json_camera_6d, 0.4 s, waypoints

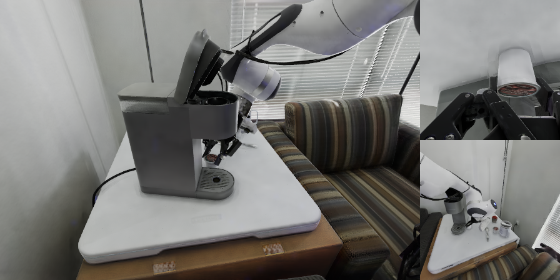R 4 63 666, -45 89 -5, 73 34 -59, 50. Camera 432, -1 -86 -51
{"arm": {"position": [0.004, 0.063, 0.666], "rotation": [0.511, 0.300, 0.805, 0.733, 0.338, -0.591], "gripper": 0.050}}

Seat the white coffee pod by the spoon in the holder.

{"arm": {"position": [0.027, -0.013, 0.624], "rotation": [0.546, 0.334, 0.768, 0.673, 0.372, -0.640], "gripper": 0.009}}
